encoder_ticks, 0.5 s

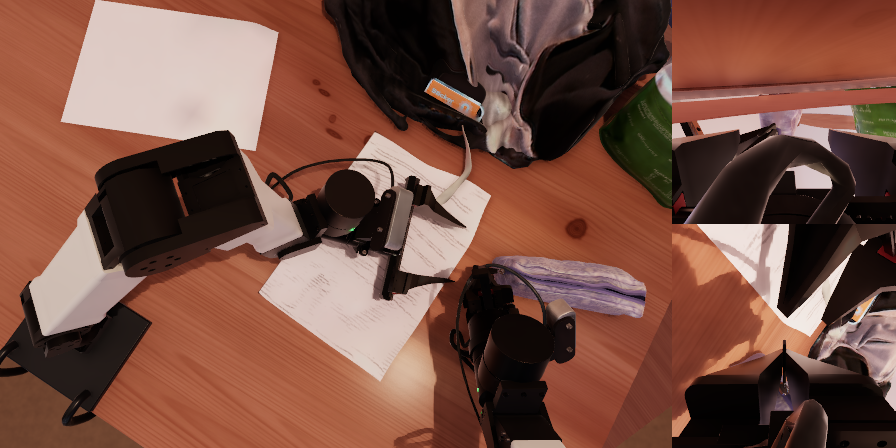R joints 30 96 27 33 6 70, 335 -116 42, 72 34 -60, 36 55 75, 2. L joints -36 132 52 64 34 10, 341 -66 37, 30 -92 -23, 95 30 6, 74. Camera 150 9 761, 19 11 -98, 52 -85 1
2395,3146,2355,2429,2111,2850,2,1641,3547,2636,2777,2435,2164,74

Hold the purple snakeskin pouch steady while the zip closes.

2358,3119,2393,2348,2016,3084,0,1641,3547,2636,2777,2435,2164,75
